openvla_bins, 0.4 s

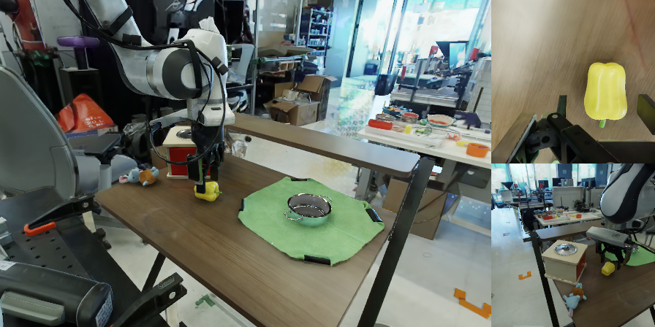R -94 52 697, -4 92 38, 32 -35 88, 72. Camera 379, 3 -91 -41

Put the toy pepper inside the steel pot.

128 133 130 128 129 128 205
